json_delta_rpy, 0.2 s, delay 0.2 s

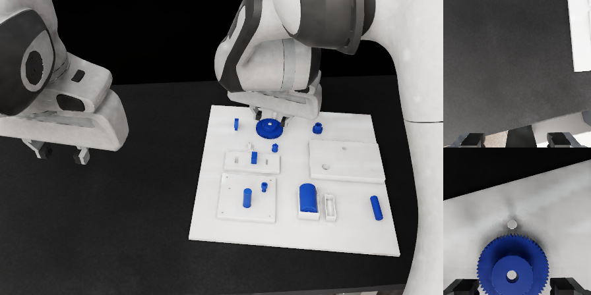R 612 -170 47, 0 1 -100, -43 -90 -1, 49. L 332 191 257, 0 0 -100, -26 -97 0, 43. Camera -121 3 710, 70 -6 -71, -8 -100 0

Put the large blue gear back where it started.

{"right": {"position": {"x": 0.7, "y": 0.2, "z": -5.1}, "grip": 0.63}}
